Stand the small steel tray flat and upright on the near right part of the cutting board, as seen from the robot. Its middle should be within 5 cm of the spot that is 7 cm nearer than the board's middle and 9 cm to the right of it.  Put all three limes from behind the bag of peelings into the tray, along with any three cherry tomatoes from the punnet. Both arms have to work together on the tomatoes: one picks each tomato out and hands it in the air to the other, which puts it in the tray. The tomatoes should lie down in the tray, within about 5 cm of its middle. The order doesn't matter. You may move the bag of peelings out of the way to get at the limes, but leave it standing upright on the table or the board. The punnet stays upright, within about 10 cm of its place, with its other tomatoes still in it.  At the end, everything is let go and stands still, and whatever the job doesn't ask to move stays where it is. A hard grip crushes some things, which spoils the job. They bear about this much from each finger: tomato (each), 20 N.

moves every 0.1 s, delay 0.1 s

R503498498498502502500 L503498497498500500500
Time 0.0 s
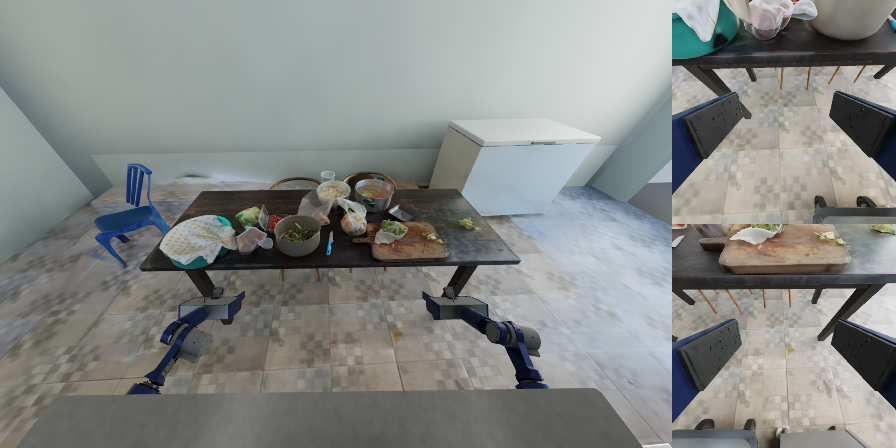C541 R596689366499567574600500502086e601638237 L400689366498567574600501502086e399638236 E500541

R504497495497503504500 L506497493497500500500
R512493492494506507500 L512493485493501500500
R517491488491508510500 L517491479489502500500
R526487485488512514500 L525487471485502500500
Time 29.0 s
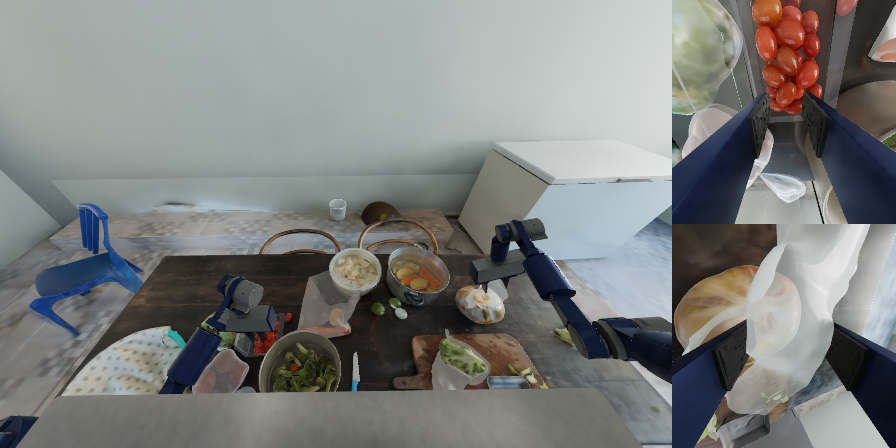C540 R649677368538592505592462505058e624605293 L435695328501600499600499500030e421632260 E500541

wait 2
R500501500501500500506
R500503500
R500508499 L500501500
R500511500
R500511499 L500506500503499500500
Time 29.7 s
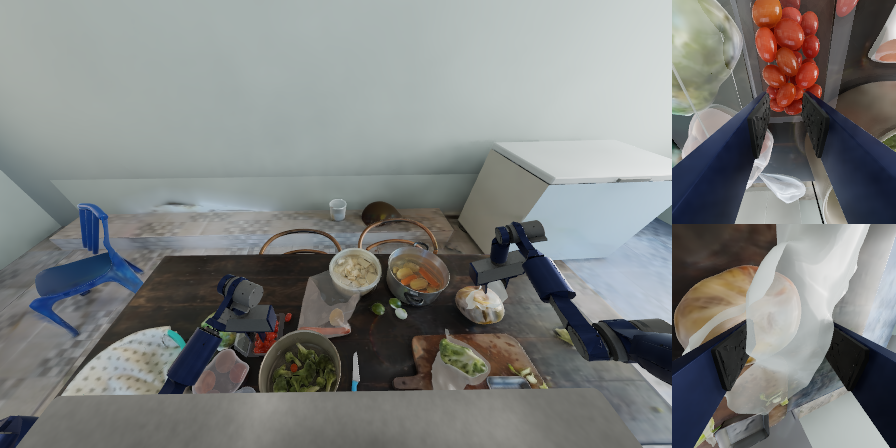C540 R649679368539592505592461505058e624605293 L435695329502600500600498500030e421632259 E500541

R499510500 L501512500506498499500
R499507500 L500516499506499499500
R500504500 L500516499505499500500
R499500500500500500528 L500514499503499500500
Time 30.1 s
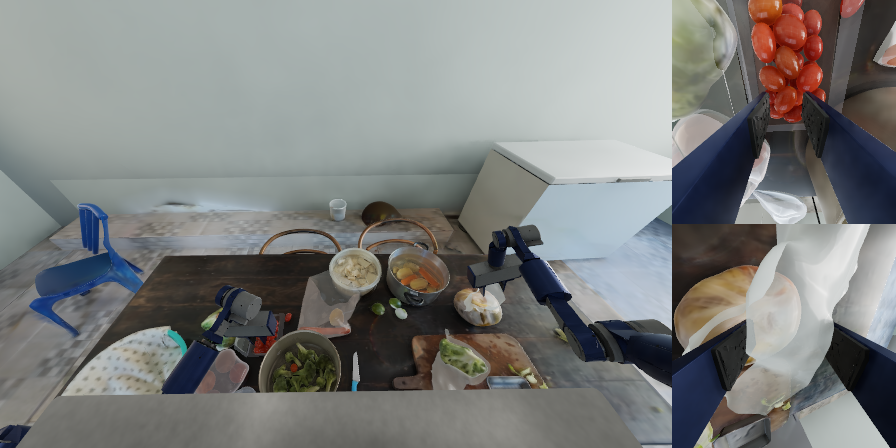C540 R649683368538592505592461505058e623606293 L435701329503600508600497502030e420634254 E500541

R498497500500500500528 L500512499
R493484499500500500511 L500509500
R488473498 L500507500
R478464497500502502500 L500504500
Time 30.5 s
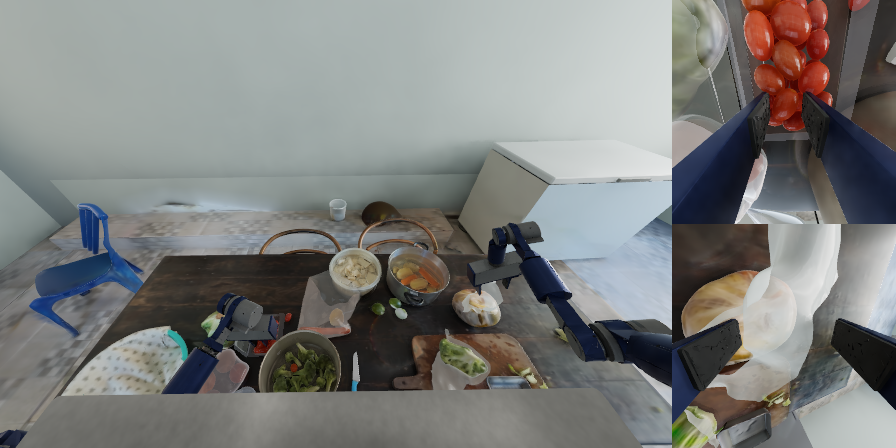C540 R646676368539592506592461505086e623605294 L436704329503600509600497502030e419635252 E500541

R469458495500505505500 L500502500
R457466492498510511495 L500501500500500500495
R447477490497515517495 L500501499500500500495
R437489487496519522492 L500501500500500500492
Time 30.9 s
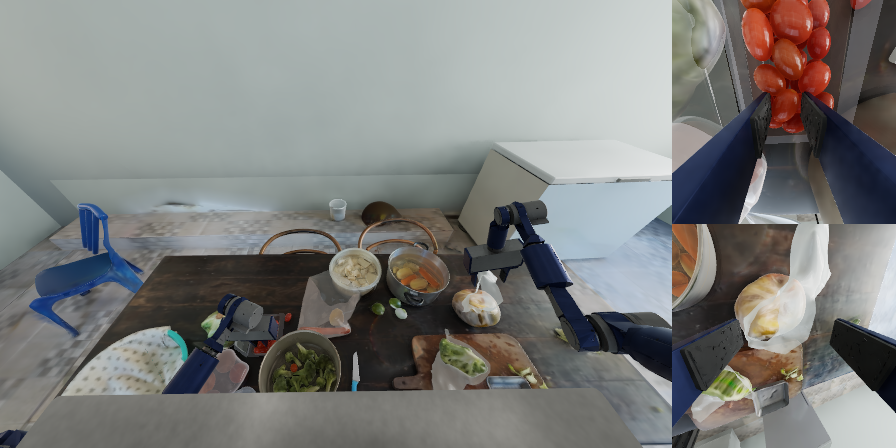C540 R633663365528596500596472495083e620604296 L436705329503600509600497502027e419635252 E500541

R432497486495522525492 L500501500500500500492
R429500485495523527492 L500497500500500500494
R429500485495524527492 L500494499
R431502484495524527492 L501483500
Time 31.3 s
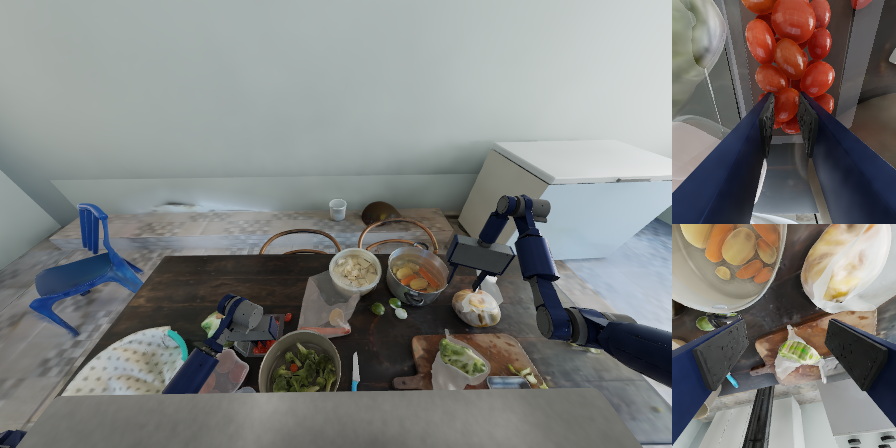C540 R604660359490599490593506463072e611605299 L435704329503600509600497503020e419635252 E500541

R431502484495523527492 L501472500
R431503483495523527492 L510461504502502494500
R430502484495524526492 L519455509504503488500
R431502483495524526492 L535458515506505480500
